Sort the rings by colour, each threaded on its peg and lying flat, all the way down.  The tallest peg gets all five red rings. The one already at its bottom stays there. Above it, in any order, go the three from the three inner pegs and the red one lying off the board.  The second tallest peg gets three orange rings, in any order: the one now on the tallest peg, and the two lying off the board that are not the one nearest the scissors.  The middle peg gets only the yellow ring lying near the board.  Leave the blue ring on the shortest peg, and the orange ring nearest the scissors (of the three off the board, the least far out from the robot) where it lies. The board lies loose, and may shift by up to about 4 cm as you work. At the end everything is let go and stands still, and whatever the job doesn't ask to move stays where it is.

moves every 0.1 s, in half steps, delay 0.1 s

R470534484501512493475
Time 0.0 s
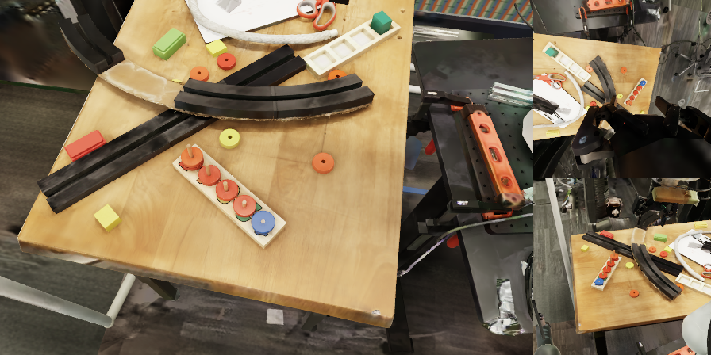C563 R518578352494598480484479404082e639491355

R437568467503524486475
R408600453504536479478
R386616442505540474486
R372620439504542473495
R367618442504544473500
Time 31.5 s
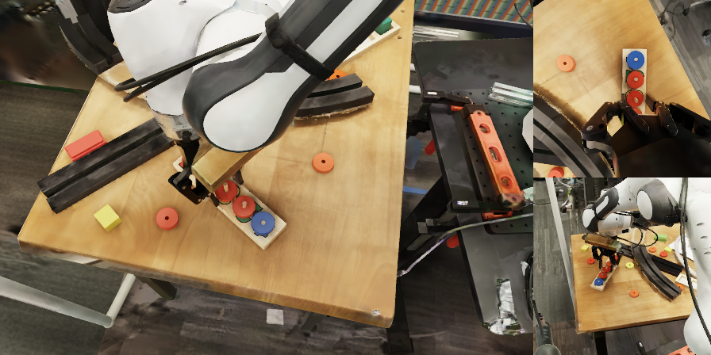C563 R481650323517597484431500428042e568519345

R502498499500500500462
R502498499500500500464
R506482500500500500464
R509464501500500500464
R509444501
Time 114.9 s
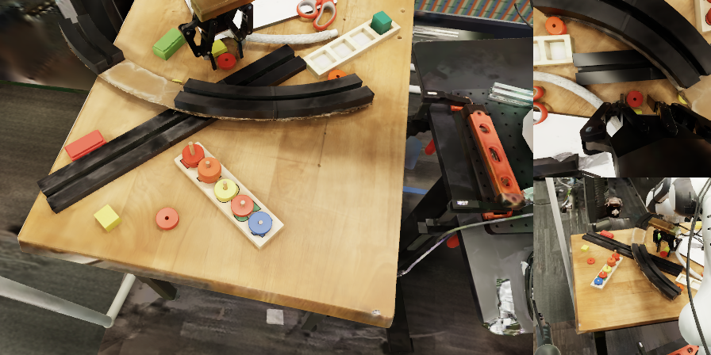C563 R478654394512597479414500448051e565526372

R502500499500500500460
R503500501500500500460
R503500501500500500460
R503498501500500500464
R503498501500500500464
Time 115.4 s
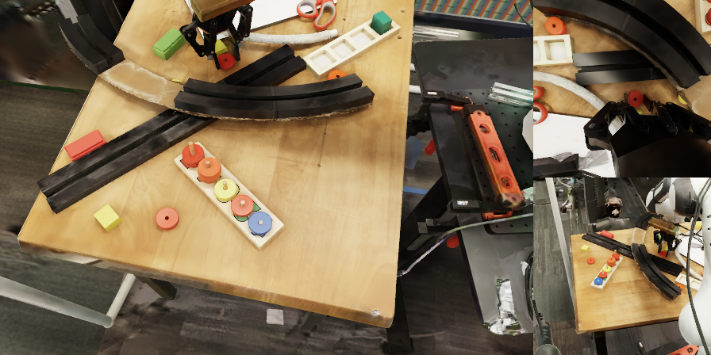C563 R478654394512597479414500448036e565526372

R503476501500500500464
R503454501
R503420501
R504392499
R509374496
R514368497
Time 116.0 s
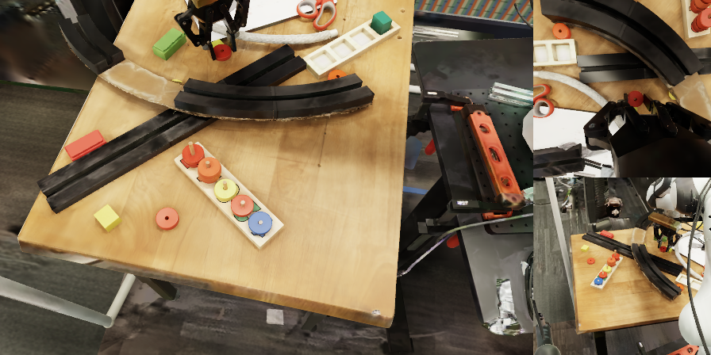C563 R476645394511597479415498448036e567522371

R509398458513496495490
R504432419526494494490
R498468372538490493490
R498492339546488492490
R494502330550486495490
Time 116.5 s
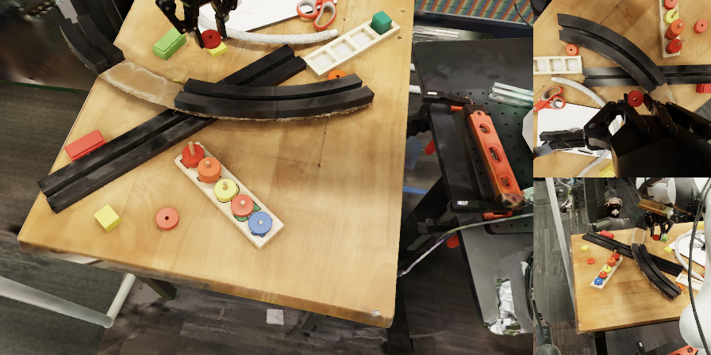C563 R473630382512599488417503444036e572515364

R493502337551488499490
R490500351552488501490
R485498360553488503490
R479500366553488503490
R473502369552490501490
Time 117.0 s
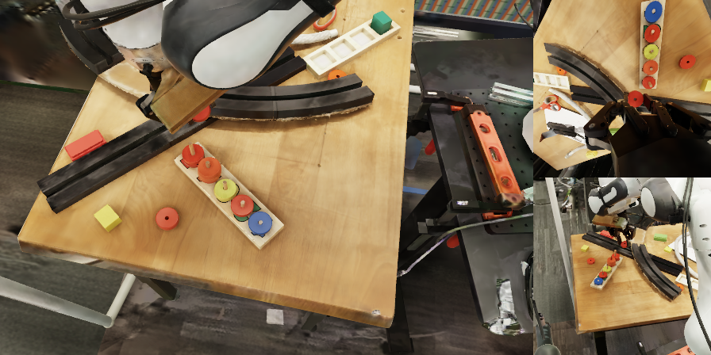C563 R471631346512598517425520437036e571516345

R472518414544492502490
R473534459538496502490
R478542515527500502490
R483540548520502501490
R485522549513504501490
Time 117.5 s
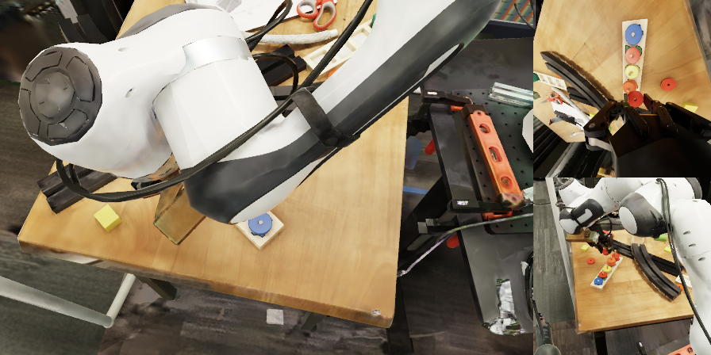C563 R470636329511593535429532437036e568522332

R484506535510502503490
R483494517509502505490
R482492509509500505490
R486492508509500505490
R486494508508500503490
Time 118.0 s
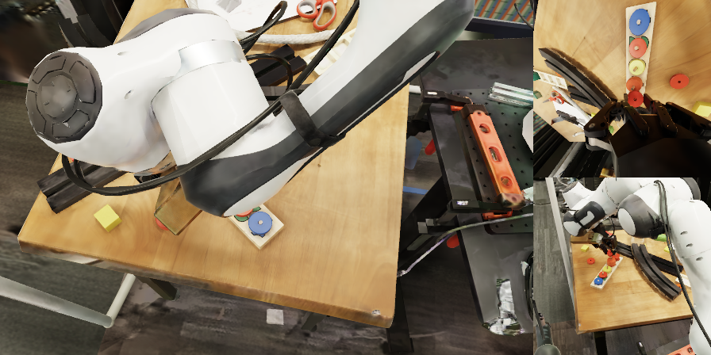C563 R469639333512592537429534439036e567524333

R490496506508500503490
R493498505
hold
hold
hold
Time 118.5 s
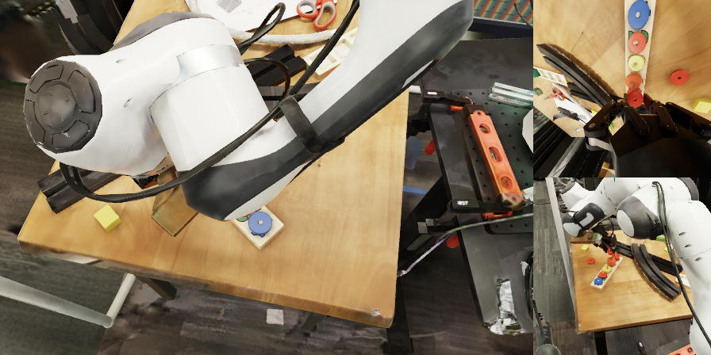C563 R468638334510591540428535440036e566525332

hold
R503498501
R503498501
R504498500
hold
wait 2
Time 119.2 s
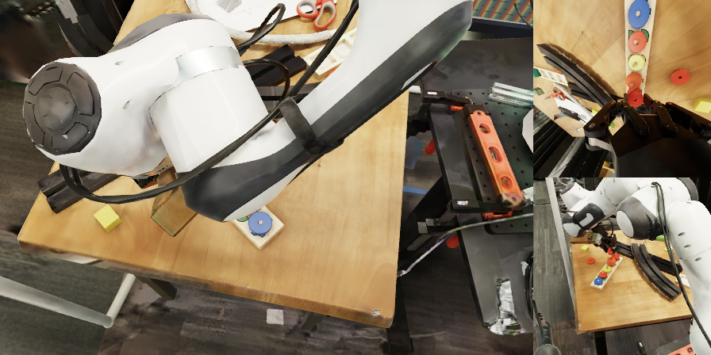C563 R468638334510591541428535440036e566525332

hold
R499500503
R497500508497502499490
R497500514
R496502521497504499490
R496502523
R496502523497504499490
R499504518
R499504513
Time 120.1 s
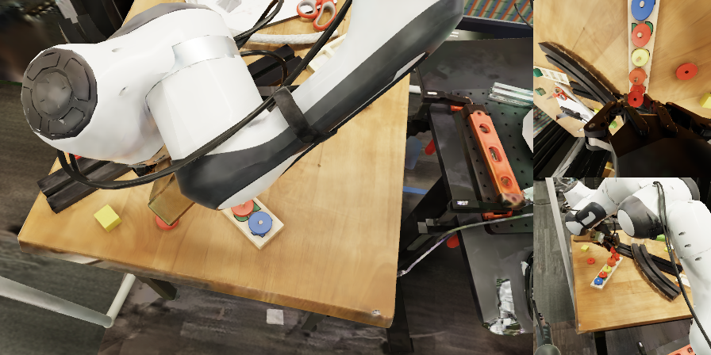C563 R467638338511591541427535442036e566525333

R499508507
R500510504
R499514498
R500516494
R498514494
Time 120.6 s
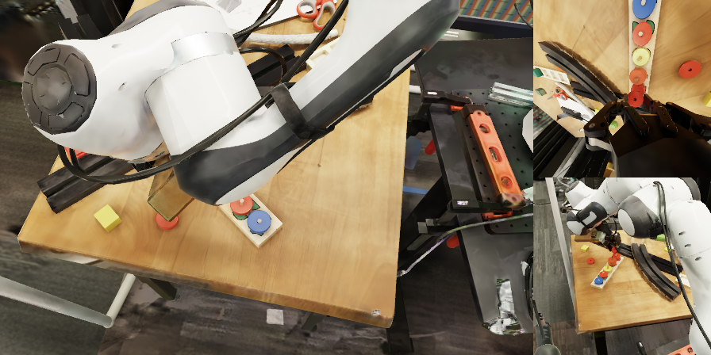C563 R467638339512590541426536443036e566525333

R498512494
R498510494
R498508494
R498508494
R498508494
R498508494
R498508494
R498508494
R498508494
R498508494
R498508494
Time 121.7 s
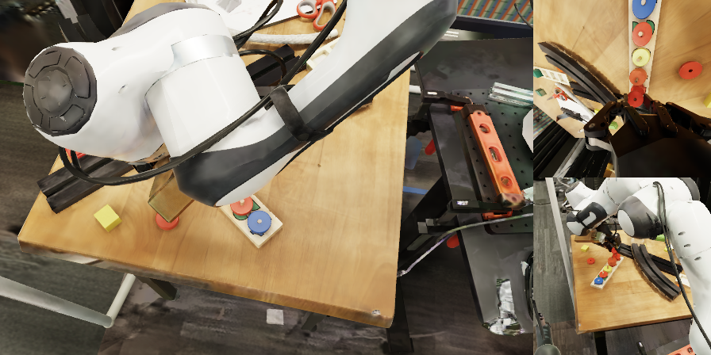C563 R467639339512591541426536443036e565526333

R497508497
R499508496
R499508496
R499506496489498500490
R500504496480498499490
R502504495467498498490
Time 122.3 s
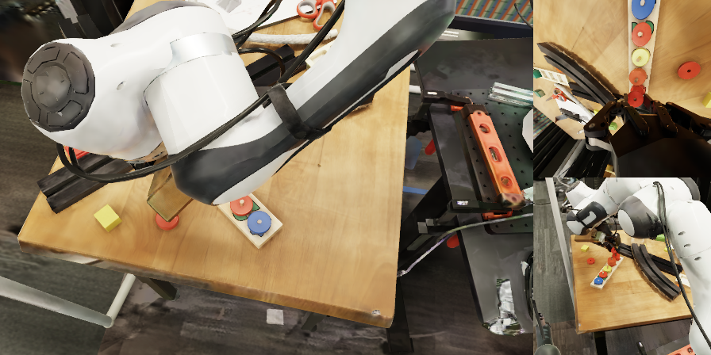C563 R467639339512591539426535442036e565525334

R504504494456498498490
R509504494449498497490
R516504496447498496490
R520506496447496496490
R522508496449496497490
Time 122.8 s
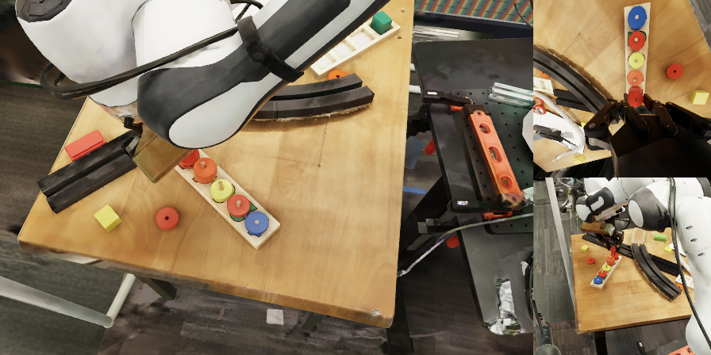C563 R465639338515598511427519435036e564524342

R523512493454496497490
R525514492457496496490
R522514491471496499490
R519514493485496500490
R517510493
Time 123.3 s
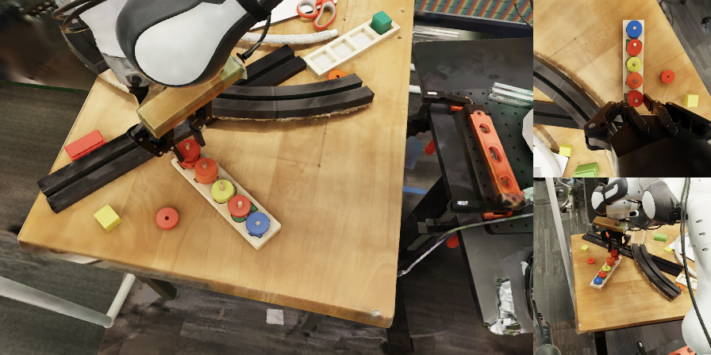C563 R466643338516597484427501432036e563525352

R517508489
R516508491
R516508496
R516506498
R516506498
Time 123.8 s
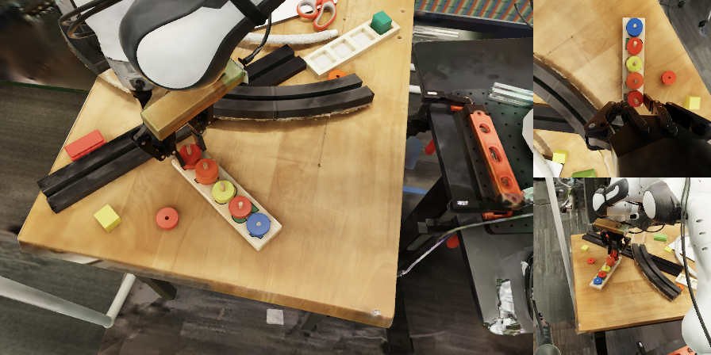C563 R466645337516597482428499431036e562526353

R516506498
R516506498
R516506498
R516506498
R516506498
R516504498
R512502497502498499540
R508498499502498499540
R507466497502500499540
R505434496502500499539
R493420466502500499531
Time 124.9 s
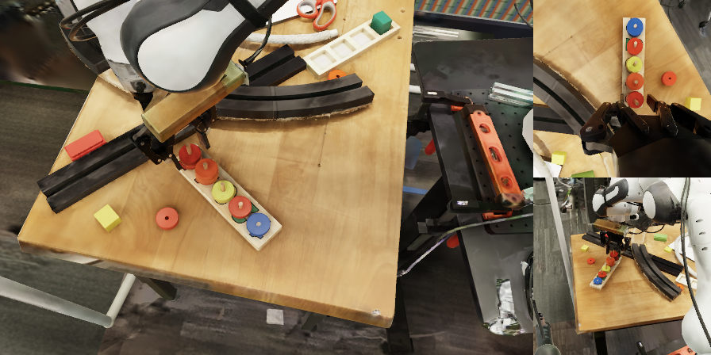C563 R466645337516597482428499431055e562526352

R485414437501500497523
R475432396502500495515
R467454369502502495507
R467496380504504494500
R467534401504504494500
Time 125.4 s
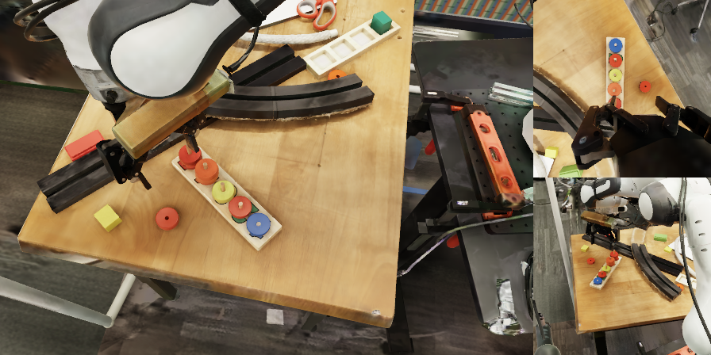C563 R461635322515597481429497429082e562526349

R477568447506504493500
R484586481504506494500
R486580502505506496500
R486564508506506498500
R487538505504504500500
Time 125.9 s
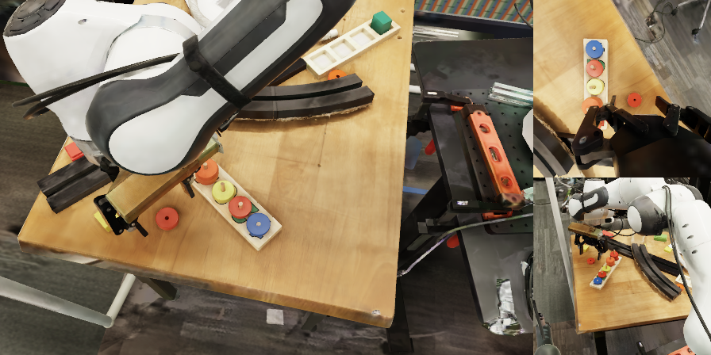C563 R460650312517597481429499429082e557536343

R487518505504504500500
R489500504505504502500
R489490504
R491486504
R493486505
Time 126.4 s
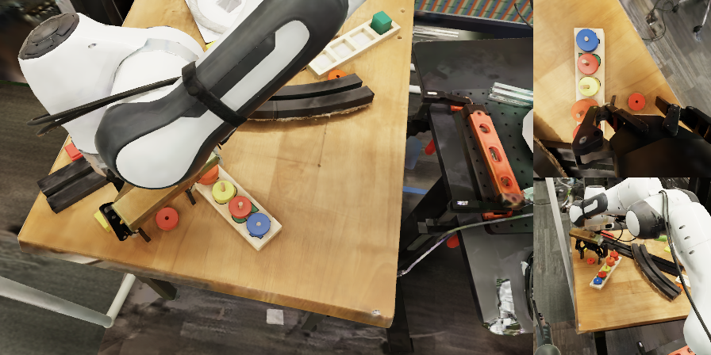C563 R459655312517597481429499430082e555540343

R495486504
R495486504
R495488504
R500490504
R502494506
R505496507
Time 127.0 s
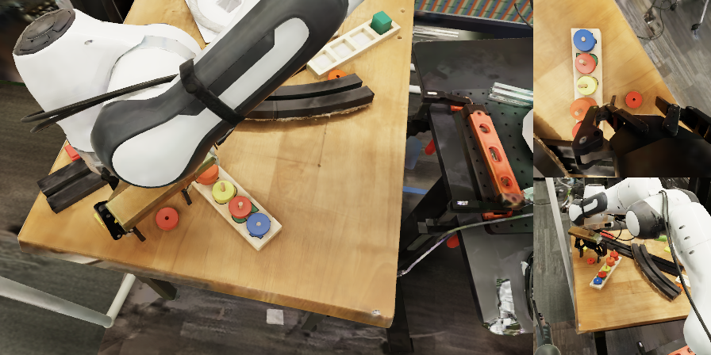C563 R457654312515597481427498431082e555540343

R507496506
R507496506
R506496504
R505496502
R504496500
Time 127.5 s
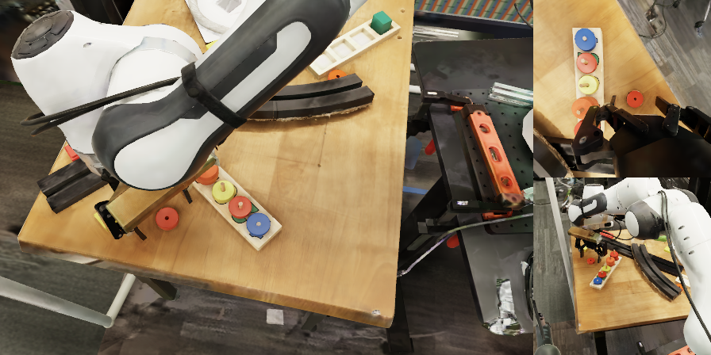C563 R457654312516597483427500431082e555540343

hold
hold
hold
hold
hold
R502502499499500498460
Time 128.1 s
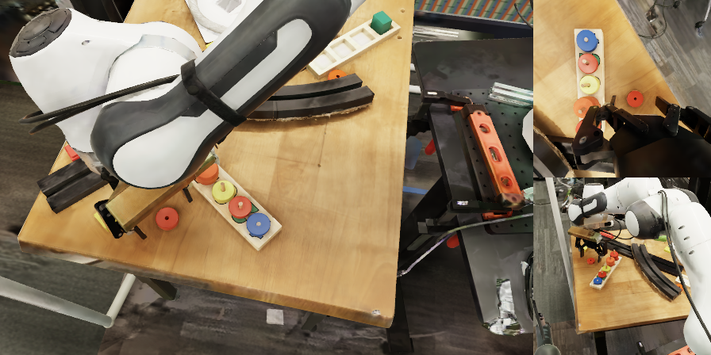C563 R458653312516597483428500431082e555540343

R502500499499500498460
R500500500500500500460
R498500501500500500460
R498500501500500500460
R498500501500500500460
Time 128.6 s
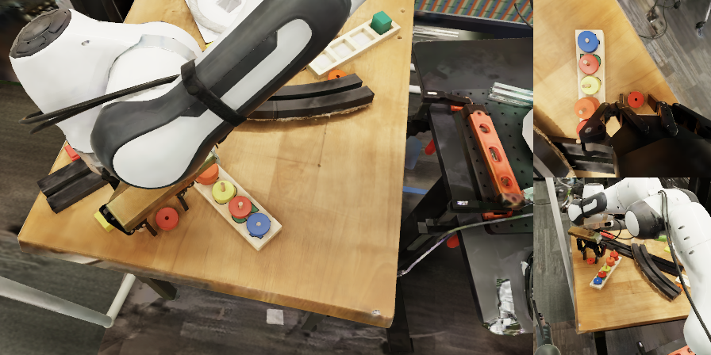C563 R458654312517597483428501431050e555540343

R498500501500500500460
R498498501500500500463
R498476501500500500464
R498454501500500500464
R507426517518498501464
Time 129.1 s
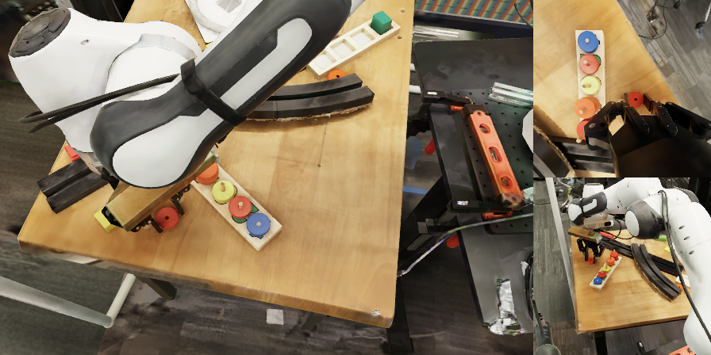C563 R458653312517597483428501431035e556539342

R516406535536498505490
R526396548552498507490
R537394550561498506490
R551420562562498505490
R559448578563498507490
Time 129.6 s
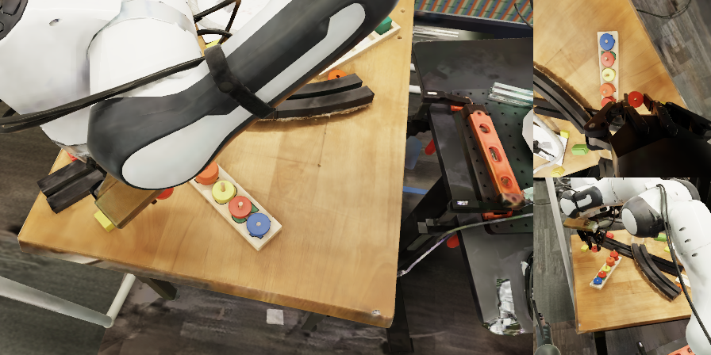C563 R459636320514599509429517432035e561531337

R552496572553498504490
R544532560545498504490
R532550547526498500490
R522554539513498501490
R508542525
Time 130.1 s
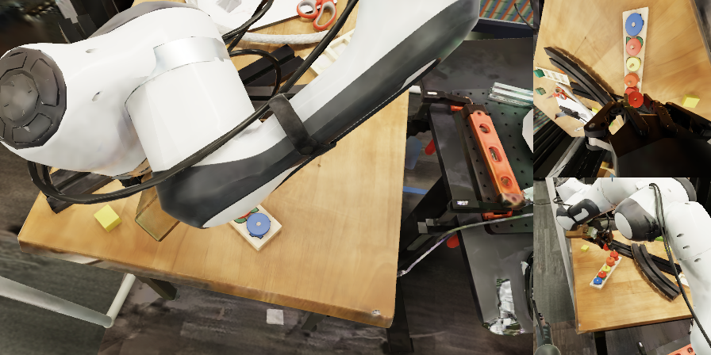C563 R467633331512591539428535440035e566526330

R500530515
R497520503
R496516495
R495516493
R495516493
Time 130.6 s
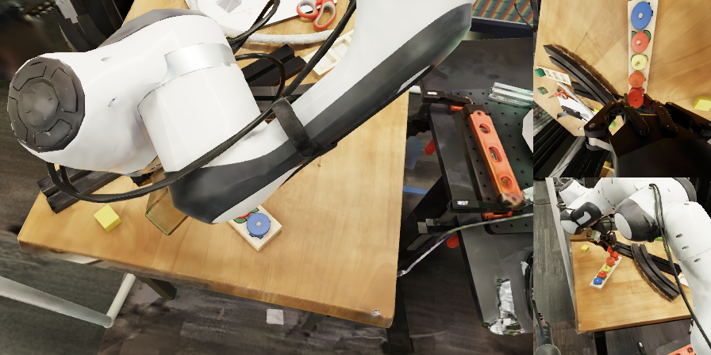C563 R467636334512590541428537441035e566526330

R498514494
R500510496
R501506497
hold
hold
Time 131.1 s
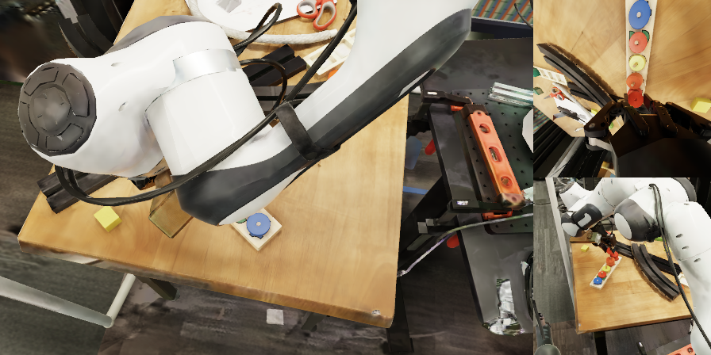C563 R467638334510591540428535440035e566526330

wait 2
R497498503
R497500510500502500490
R496500517
R496500523500504500490
R495500526
R496500527500506500490
R497500520
R496502517
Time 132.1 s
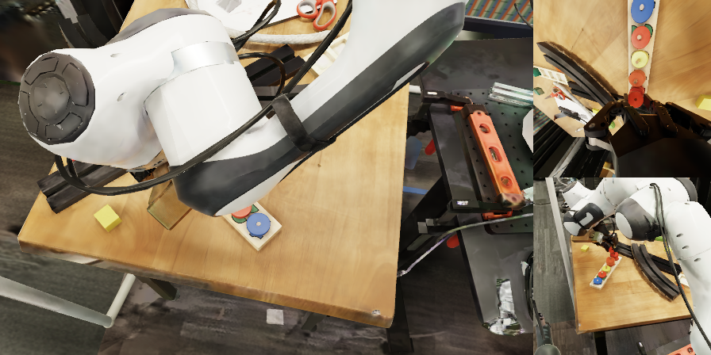C563 R467638337511591540427535441035e566526331

R497502514
R497504510
R499508509
R499512503
R498514501
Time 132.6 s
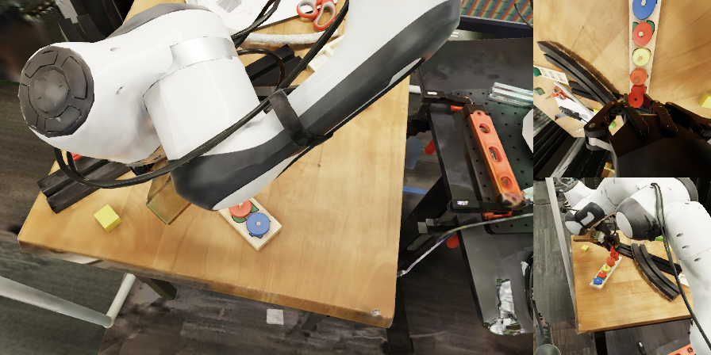C563 R467638338511591540427535441035e566526332

R498512501
R498510501
R498508501
R498508501
R498508501
R498508501
R498506501
R498506501
R498506501
R498506501
R498506501
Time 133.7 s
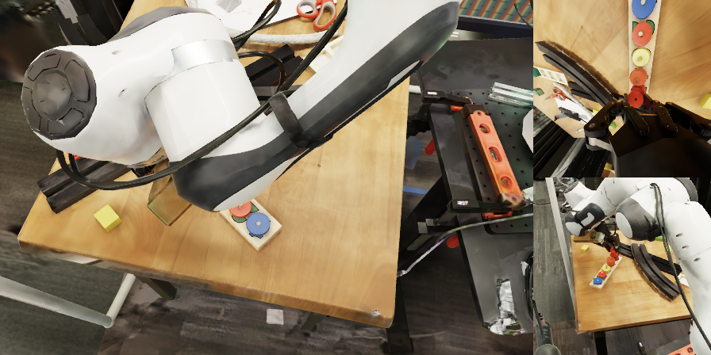C563 R467639338511591540427535442035e566526332

R499504498488500498490
R501502497480500497490
R503502497466500496490
R504502494455496494490
R509502494446494494490
R512504493442494495490
R518506491440494496490
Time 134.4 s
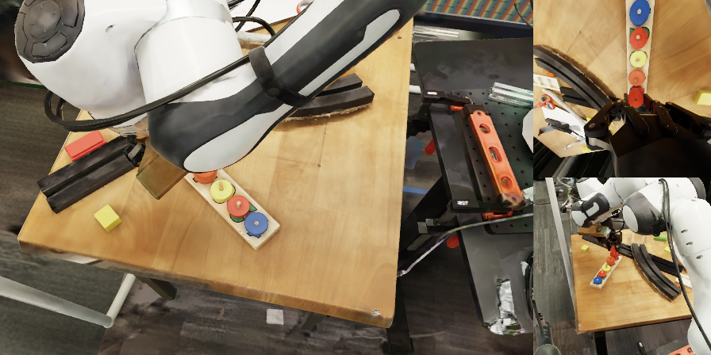C563 R466639338514597521426524437035e565524338

R519508488442492495490
R521512487448492495490
R521514487455492496490
R518510486464492497490
R512506482476492499490
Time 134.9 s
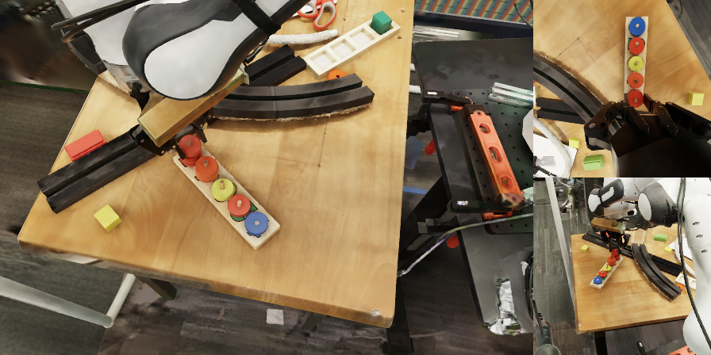C563 R467642339516598491426506433035e564523349

R510504481485492500490
R510504481491492499490
R509504479494494500490
R509504479494494500490
R509504479494494500490
R509504479494494500490
R509504479494494500490
R510504481494494500490
R510504481494494500490
R510504481494494500490
R507500484494494500522
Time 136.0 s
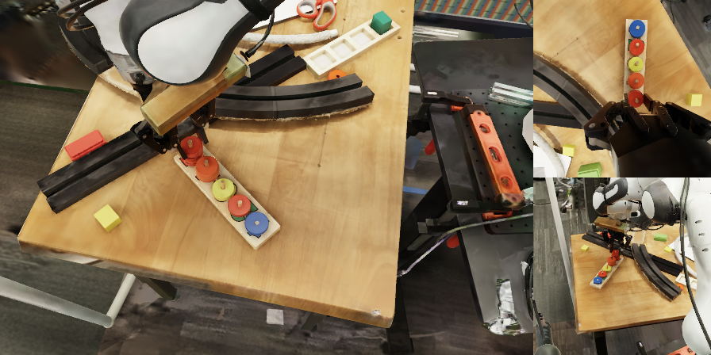C563 R467643340517598485426502432035e564524351

R504496490494494500522
R513476480494496500522
R521452468494496500516
R546448438494498500508
R571450413494500502500
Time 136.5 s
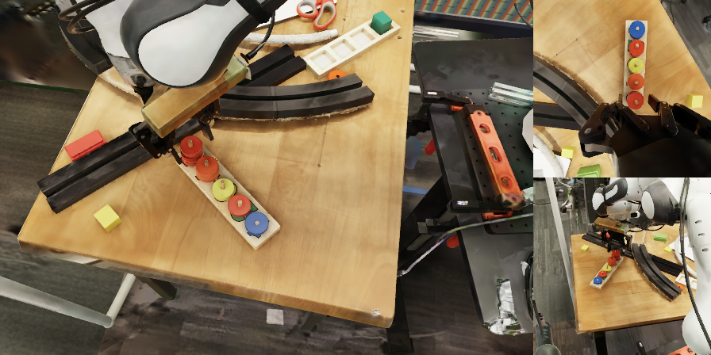C563 R468643338517597484427502432057e564523351

R594458396496502501500
R608464388498504501500
R603480403
R593494420498504501500
R568516453
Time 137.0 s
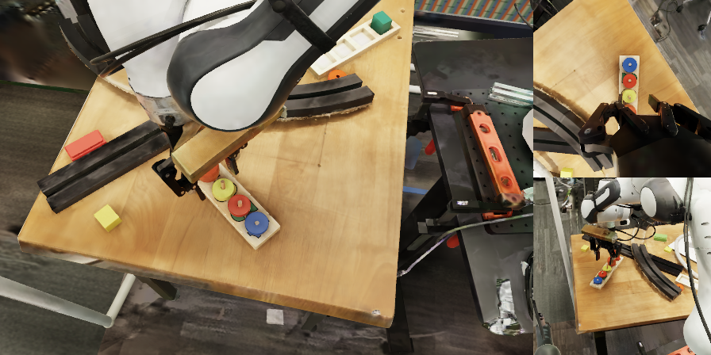C563 R480642321517597483426501433057e570516346

R545532478
R527532491
R517530493
R509518490
R506510489
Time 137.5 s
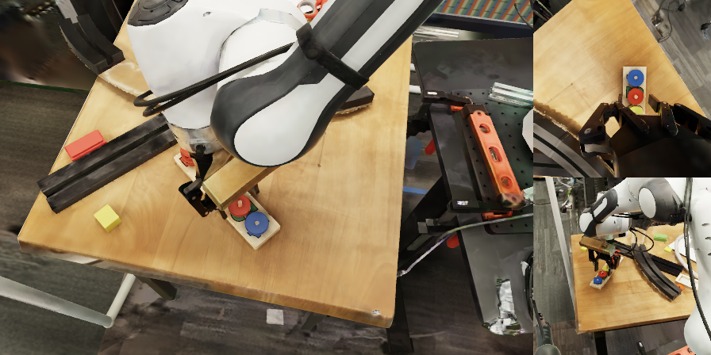C563 R486650318516597483425501434057e571516344

R504498488
R504490488
R504484488
R504482488
R504482488
R504482488
R504482488
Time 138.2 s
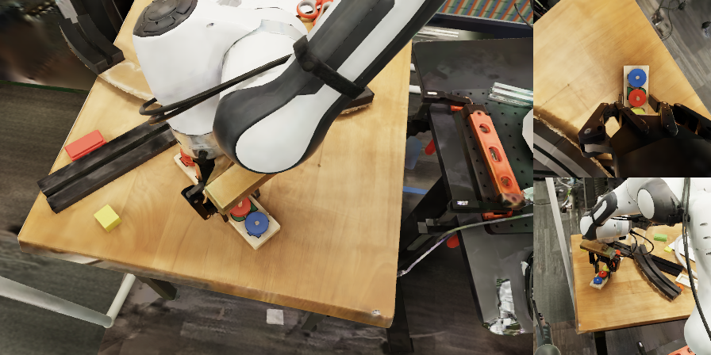C563 R486652318516597483424501435057e570517344

R503484492
R503486497
R504490500
R508496503
R508500503
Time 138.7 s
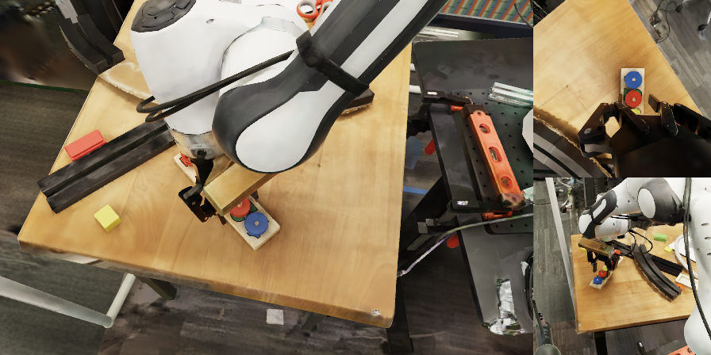C563 R486650316515597482425500434057e571516344

R508502503
R505502502
hold
hold
hold
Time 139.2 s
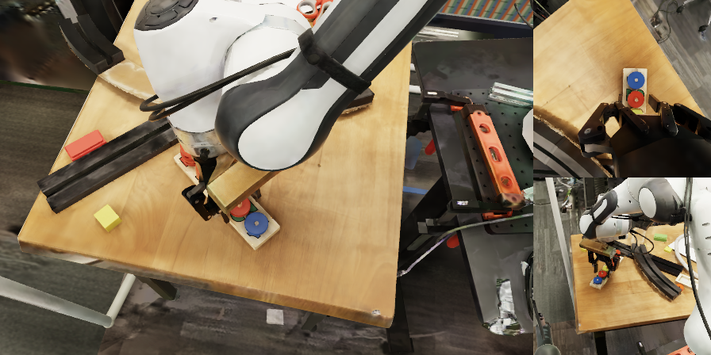C563 R487651316516597482425500434057e571516345

hold
R500498500500500500460
R500498500500500500460
R500498500500500500460
R500498500500500500460
R500500500500500500462
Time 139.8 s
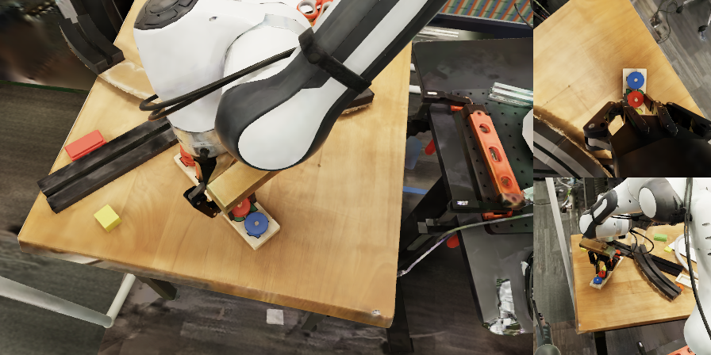C563 R487650316516597482425500434036e571516345

R500500500500500500464
R504484500500500500464
R507468501500500500464
R507448501
R505436502
